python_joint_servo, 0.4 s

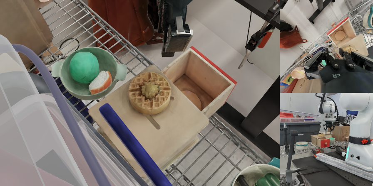R joints -7 33 -10 -107 11 144 13, 638 -179 154, 8 1 -100, 60 80 5, 50. Camera 877 25 569, -29 -34 -89, -74 67 -1
arm.servo_j([-0.116, 0.584, -0.173, -1.862, 0.193, 2.511, 0.235])
arm.gripper.move(0.050)

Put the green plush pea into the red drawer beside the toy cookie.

arm.servo_j([-0.110, 0.702, -0.245, -1.675, 0.270, 2.434, 0.552])
arm.gripper.move(0.057)
